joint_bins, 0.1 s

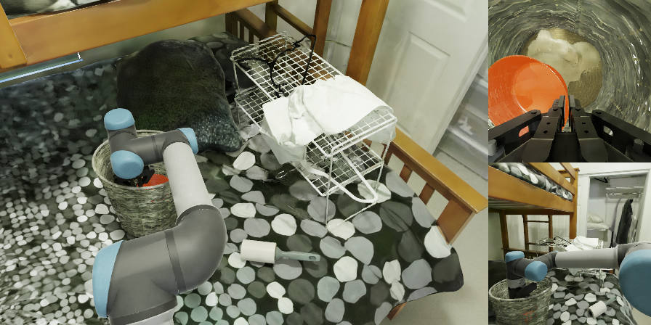R joints -142 -31 45 -102 -88 177, 574 627 134, -3 0 -100, -66 75 3, 5. Camera -29 44 1106, 63 23 -74, 34 -94 0

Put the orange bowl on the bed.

129 124 130 126 124 127 0
